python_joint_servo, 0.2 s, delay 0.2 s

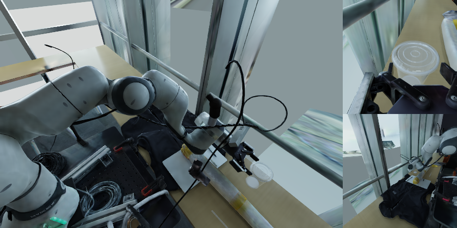R joints 10 76 -33 -71 -64 141 -46, 732 -318 116, 23 -90 -38, -97 -25 0, 87. Camera 210 -383 804, 43 58 -69, 81 -59 0
arm.servo_j([0.178, 1.320, -0.569, -1.237, -1.114, 2.454, -0.802])
arm.gripper.move(0.087)

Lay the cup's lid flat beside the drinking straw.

arm.servo_j([0.162, 1.329, -0.572, -1.218, -1.112, 2.460, -0.812])
